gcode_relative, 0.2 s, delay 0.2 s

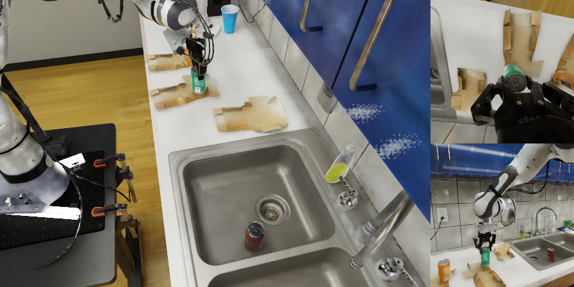R 548 335 116, 1 0 -100, -16 99 -1, 58. Camera 407 -573 789, 14 62 -77, 97 -22 0

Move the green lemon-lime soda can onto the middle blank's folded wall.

G91 G1 X-0.3 Y-0.2 Z-5.5 A0.0 B0.0 C0.0 S17.9
